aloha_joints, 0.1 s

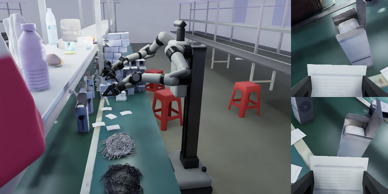R joints -32 54 -39 -108 42 16 -16, 604 -107 253, 62 64 -45, 75 -64 13, 52. L joints -3 68 -7 -129 50 32 19, 578 293 256, 89 0 -45, -18 -92 -35, 51. Torso joints 640. Base. Camera 521 1664 733, -13 -93 -34, -99 14 0
[-0.061, 1.178, -0.131, -2.247, 0.866, 0.564, 0.338, 0.57, -0.552, 0.942, -0.679, -1.880, 0.727, 0.285, -0.283, 0.57, 0.640, 0.000, 0.000, 0.000]

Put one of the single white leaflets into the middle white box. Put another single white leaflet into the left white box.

[-0.060, 1.165, -0.126, -2.244, 0.874, 0.562, 0.334, 0.52, -0.552, 0.941, -0.679, -1.880, 0.721, 0.285, -0.283, 0.52, 0.640, 0.000, 0.000, 0.001]
